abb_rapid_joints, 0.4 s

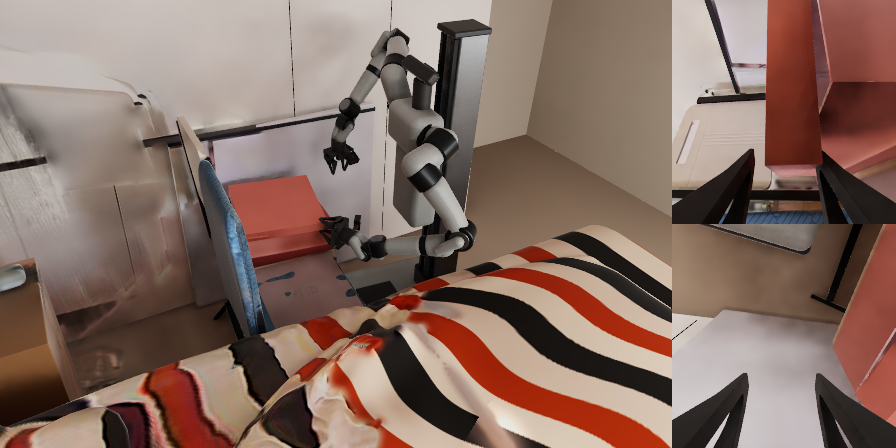R joints -72 113 -110 -131 -29 2 -44, 141 -337 191, 0 -1 -100, 97 26 0, 50. L joints 24 39 -36 -119 -93 -14 18, 298 -69 140, 57 -82 2, 1 -1 -100, 45. Camera 832 1563 1320, -28 -78 -56, -94 34 0
T_ROB_R: MoveAbsJ [-71.9,112.7,-109.6,-131.0,-28.6,1.8,-43.8], vmax, fine, tool0;
T_ROB_R: g_MoveTo 49.5;
T_ROB_L: MoveAbsJ [24.5,38.6,-36.0,-119.1,-92.9,-14.0,17.5], vmax, fine, tool0;
T_ROB_L: g_MoveTo 45.5;

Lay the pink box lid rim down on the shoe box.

T_ROB_R: g_MoveTo 50.0;
T_ROB_L: MoveAbsJ [39.9,44.9,-18.9,-131.5,-91.8,-22.9,19.5], vmax, fine, tool0;
T_ROB_L: g_MoveTo 45.8;
